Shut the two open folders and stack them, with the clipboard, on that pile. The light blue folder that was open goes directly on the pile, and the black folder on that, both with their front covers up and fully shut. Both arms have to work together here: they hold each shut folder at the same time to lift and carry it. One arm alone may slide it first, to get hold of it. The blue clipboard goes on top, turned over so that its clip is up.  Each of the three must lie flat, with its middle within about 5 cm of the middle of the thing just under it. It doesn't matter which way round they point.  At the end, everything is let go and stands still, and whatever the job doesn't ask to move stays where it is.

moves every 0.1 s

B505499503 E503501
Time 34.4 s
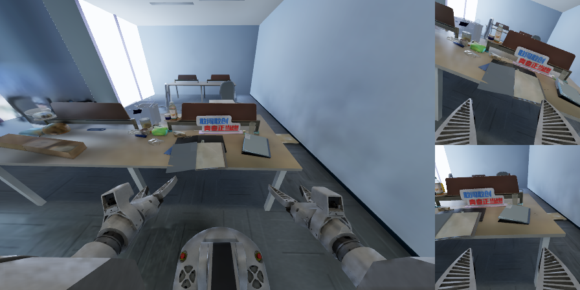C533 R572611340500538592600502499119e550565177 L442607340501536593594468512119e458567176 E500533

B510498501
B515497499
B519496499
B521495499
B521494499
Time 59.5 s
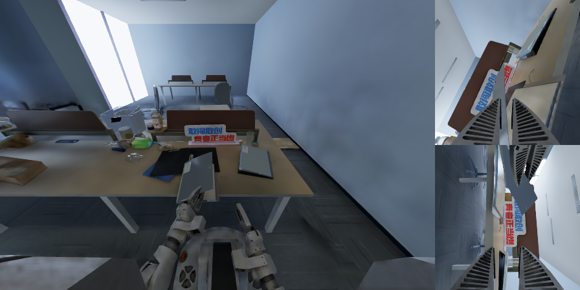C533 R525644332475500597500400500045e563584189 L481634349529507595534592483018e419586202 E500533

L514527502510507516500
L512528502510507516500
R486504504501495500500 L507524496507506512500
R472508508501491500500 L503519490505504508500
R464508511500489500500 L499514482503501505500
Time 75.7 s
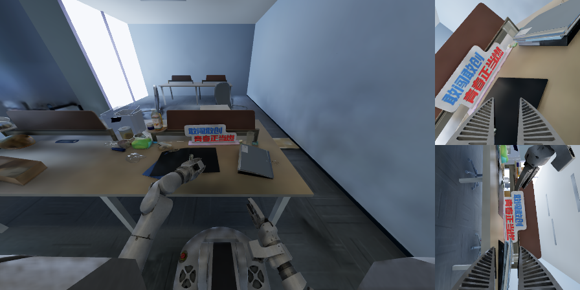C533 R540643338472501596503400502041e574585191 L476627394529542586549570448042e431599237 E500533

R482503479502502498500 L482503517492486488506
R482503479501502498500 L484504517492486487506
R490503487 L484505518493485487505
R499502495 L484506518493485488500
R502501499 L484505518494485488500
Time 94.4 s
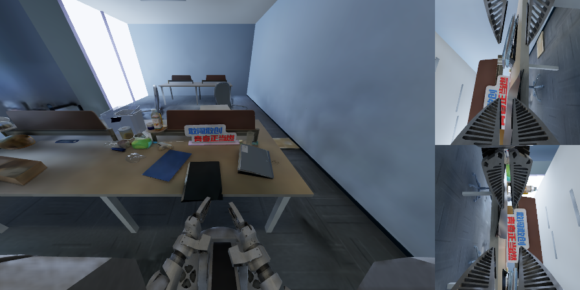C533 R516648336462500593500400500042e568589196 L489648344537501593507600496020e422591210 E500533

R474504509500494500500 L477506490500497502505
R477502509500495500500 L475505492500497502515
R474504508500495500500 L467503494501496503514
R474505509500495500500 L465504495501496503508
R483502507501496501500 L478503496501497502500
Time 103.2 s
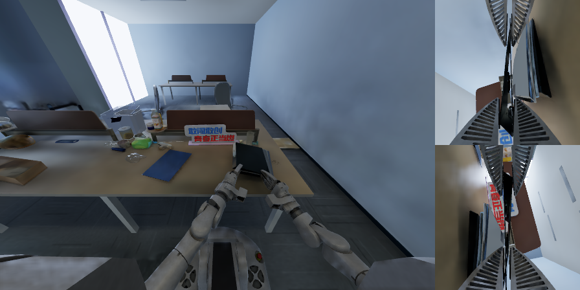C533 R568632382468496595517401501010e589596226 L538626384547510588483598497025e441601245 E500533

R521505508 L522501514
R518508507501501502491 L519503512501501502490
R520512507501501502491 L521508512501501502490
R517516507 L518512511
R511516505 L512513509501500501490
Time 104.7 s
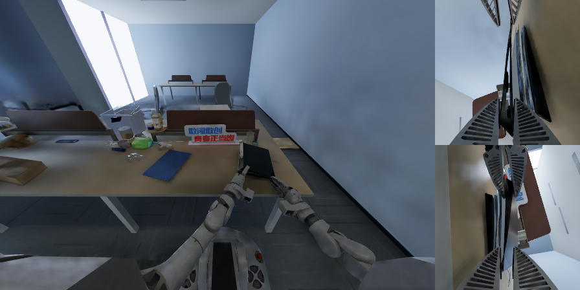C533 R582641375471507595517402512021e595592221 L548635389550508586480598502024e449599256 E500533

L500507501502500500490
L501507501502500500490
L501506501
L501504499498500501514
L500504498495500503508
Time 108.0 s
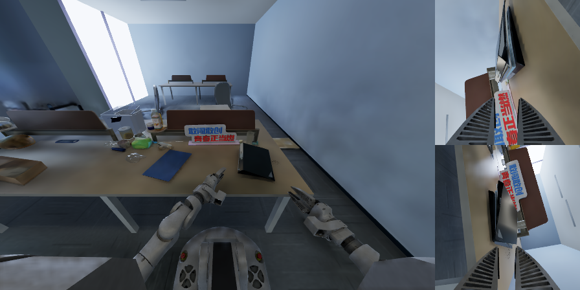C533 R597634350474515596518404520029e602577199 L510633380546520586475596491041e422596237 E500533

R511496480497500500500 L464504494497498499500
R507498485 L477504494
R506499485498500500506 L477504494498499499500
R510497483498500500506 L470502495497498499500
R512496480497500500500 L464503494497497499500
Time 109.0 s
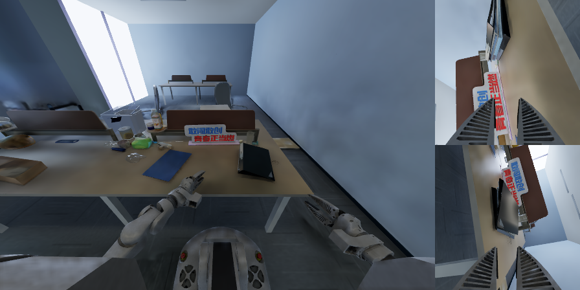C533 R608630335476521595519405526034e606566189 L479636376540527588479596481041e408588227 E500533

R506498486498500500505 L478503495498499499500
R509496483498500501505 L471503494498498499500
R512496480497501501500 L464504494498497499500
R508498485 L477503495
R502501492 L477504495498498499500
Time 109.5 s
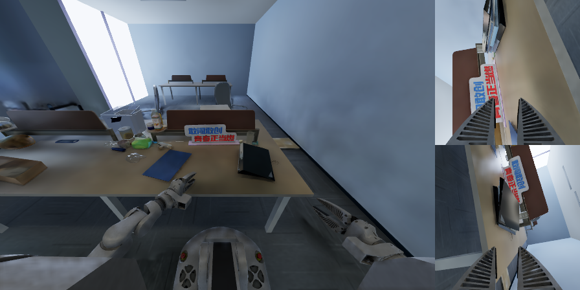C533 R613628328477524594520406528038e606560185 L466637374538529588480595477041e404583223 E500533

R499501498 L470503495497498499500
L464505494497497499500e485484495
L477505495
L474504496498498499500
L466502496497497499500
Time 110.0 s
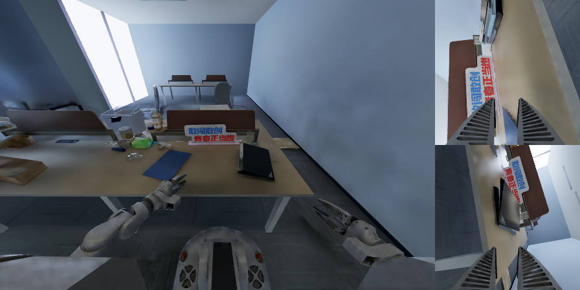C533 R613628328477524594520406529038e606560184 L450638372535532588483595472041e398577221 E500533

L463505494497497499500
L477505495
L476505497498498499500
L469504498498498499500
L466506498498498499500
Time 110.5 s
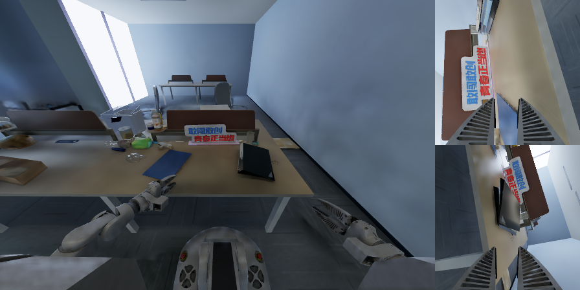C533 R613628328477524594520406529038e606560184 L435641371532535588485594468041e394573220 E500533

L470507501498498499500
L474507503499497499500
L477504505499497499500
L484502505
L488502506
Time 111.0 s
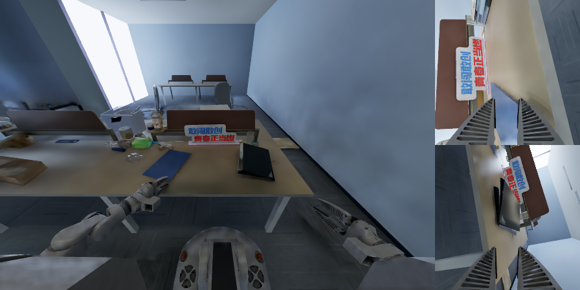C533 R613628328477524594520406529038e606560184 L424645372529538588487593465041e393571222 E500533

L490502507
L491501507501498499500
L493500506
L494501505
L493501505
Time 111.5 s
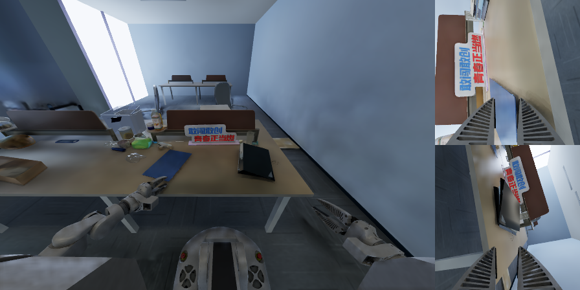C533 R613628328477524594520406529038e606560184 L420646373528537589488593465041e393572224 E500533

L495500505
L496500505
L496500505500499500500
L497499503
L498499502
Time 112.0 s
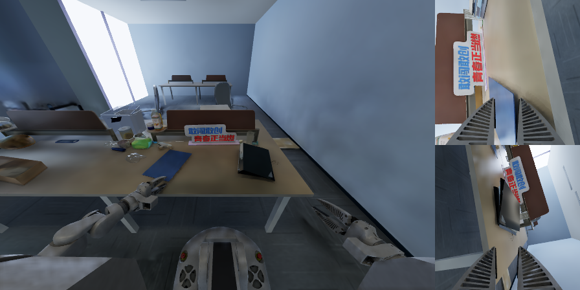C533 R613628328477524594520406529038e606560184 L419647374528538589488593464041e392572226 E500533

L498498502
L498498502
L498498502
L498498502
L499498502
L499498501
L500499501
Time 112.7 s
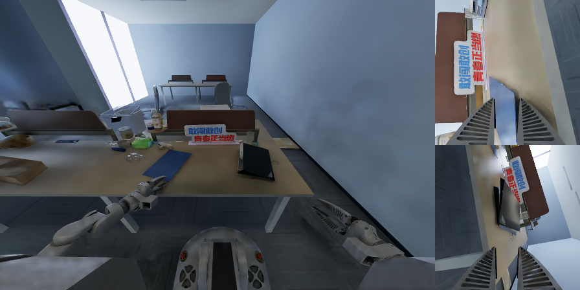C533 R613628328477524594520406529038e606560184 L418647375527537589488593465041e392572226 E500533

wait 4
L501502501
L502503503
L502504503
L500504501
L499505500
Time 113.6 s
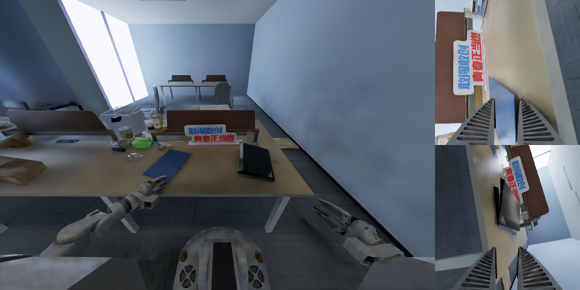C533 R613628328477524594520406529038e606560184 L419648376527537589489593465041e393573227 E500533

L499505499
L500505499
L501506499
L501507499
L500500500
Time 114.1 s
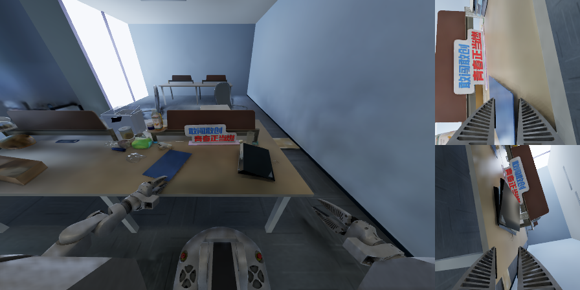C533 R613628328477524594520406529038e606560184 L419649377527536589489593466041e393573228 E500533

L500500500500500500500
L500500499
hold
L503500504
L505500509
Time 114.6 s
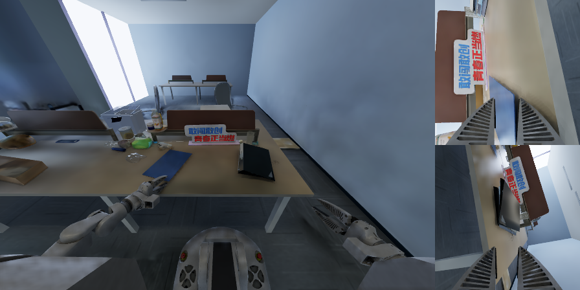C533 R613628328477524594520406529038e606560184 L419649378527536589489593465041e393574228 E500533

L504500511
L501499510
L501500506
L501501505
L501502505
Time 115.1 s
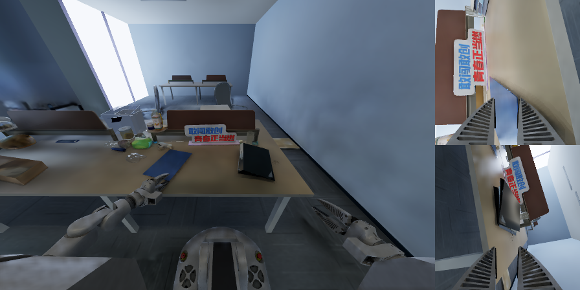C533 R613628328477524594520406529038e606560184 L421648381527536589489593466041e394575231 E500533

L501501506
L501501506
L500501505
L500501503500500501460
L500502501500500501460
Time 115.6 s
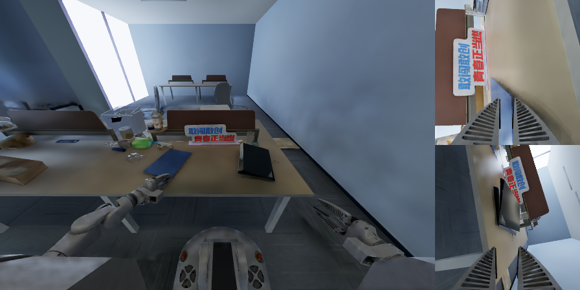C533 R613628328477524594520406529038e606560184 L421648384527536589489593465013e394576233 E500533

L500502500500500500477
hold
hold
hold
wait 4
L504498485502501499497
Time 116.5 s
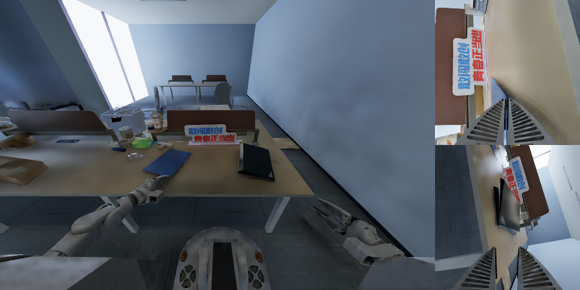C533 R613628328477524594520406529038e606560184 L421648383527535590489594466003e394576232 E500533

L508496470505502498497
L508500471504502498497
L508503469503502498497
L508499466505502498497
L507502471504501498497
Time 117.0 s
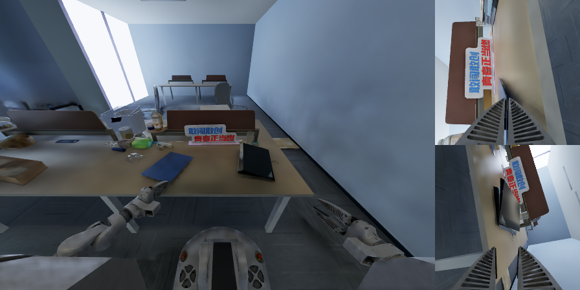C533 R613628328477524594520406529038e606560184 L424646371530527591491596475002e395574223 E500533

L507505470504501497497
L508503467506502497497
L506506471504501497497
L507508471504501497498
L508507466506502497498
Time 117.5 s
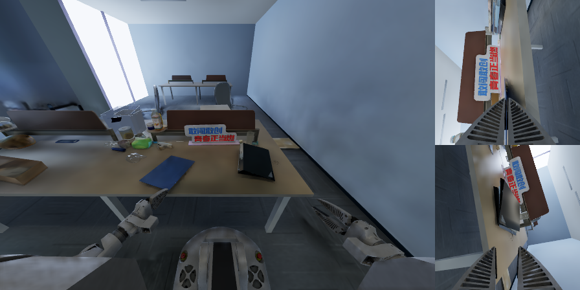C533 R613628328477524594520406529038e606560184 L428647358533516593495599484002e397574217 E500533

L505507475503501498498
L504507476502501498498
L507506471503502498498
L508509465503502498498
L507509465502501498498
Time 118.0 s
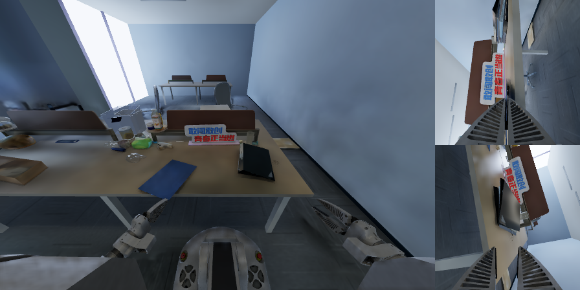C533 R613628328477524594520406529038e606560184 L431649343537508592498600492002e398575214 E500533

L506509466502501498498
L506508466502501498498
L502506480501501499520
L499503493500500500520
L499501499500500500516
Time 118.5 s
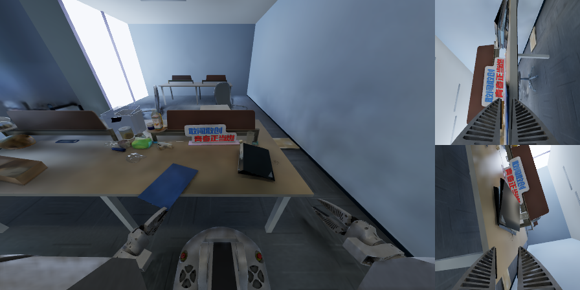C533 R613628328477524594520406529039e606560184 L434652331539505592501600494019e400575211 E500533

hold
hold
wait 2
L485500507501493500500
L471501513501487500500
L474501511501488500500
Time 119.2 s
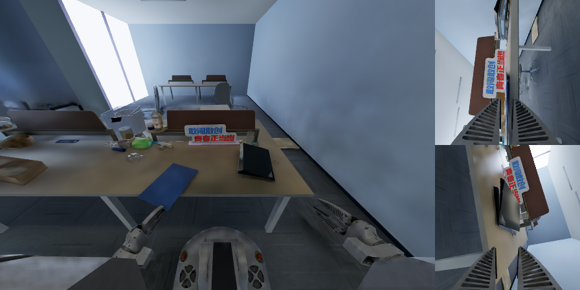C533 R613628328477524594520406529039e606560184 L428653334530504595501600495020e402577210 E500533

L474501510501488500500
L467501514501485500500
L474501511500488499500
L474501511501487499505
L467501514501485500505
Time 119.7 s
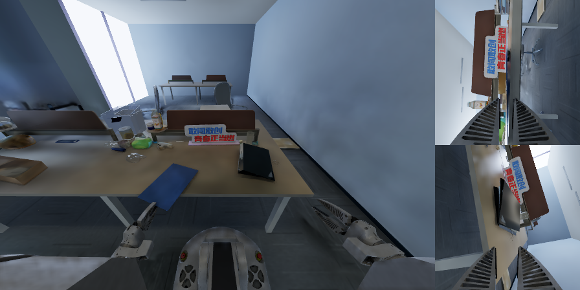C533 R613628328477524594520406529039e606560184 L415653340510503599503600497023e407580207 E500533

L473501511501488500500
L474500511501488500500e516510497
L472501511500487500500e518511498
L475501510500488499500
L485500506501493500500
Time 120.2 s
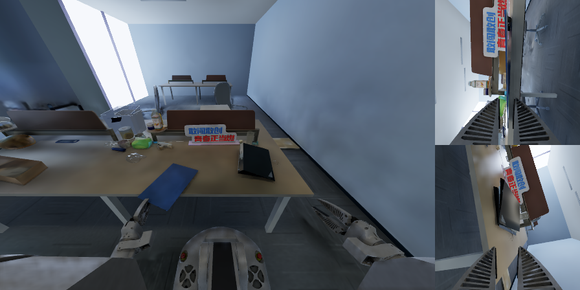C533 R613628328477524594520406529039e606560184 L403654345491502600503600498025e414585207 E500533

L486500505501494500505
L485501505500493500505
L485501505500493500500
L487500504500494500500
L488501503500495499500
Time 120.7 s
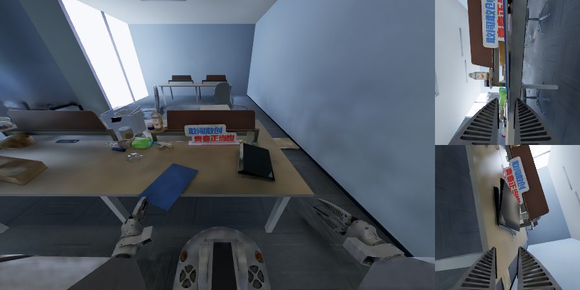C533 R613628328477524594520406529039e606560184 L398654347483502598503600499029e417587208 E500533

L489501503500496499500
L490501503500496500500
L490501502500496500500
L491501501500496500500
L491502501500497500500
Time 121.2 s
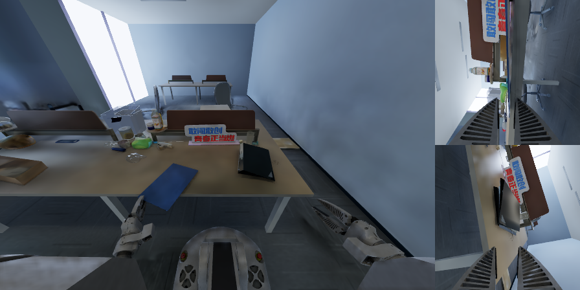C533 R613628328477524594520406529039e606560184 L395654348478501598503600500029e418588209 E500533

L493502500
L495501500
L496500499
L496500499
L497500499
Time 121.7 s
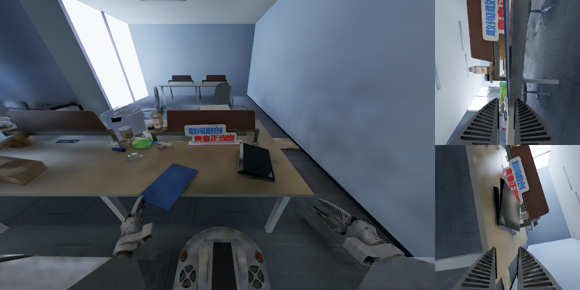C533 R613628328477524594520406529039e606560184 L395654349478501597503600500029e418589209 E500533

L498501499
hold
hold
L501500505500498500500
L504500509500497500500
L508499513500497500500
